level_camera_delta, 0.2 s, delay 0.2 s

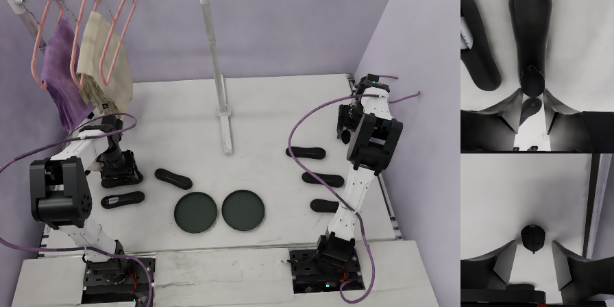R 426 953 626, 3 99 15, 98 0 -22, 56. L -342 927 462, -10 99 0, -19 -2 98, 33. Camera 967, -1 86 50, 100 1 0

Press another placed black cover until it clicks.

R500500500 L503505497498502499489
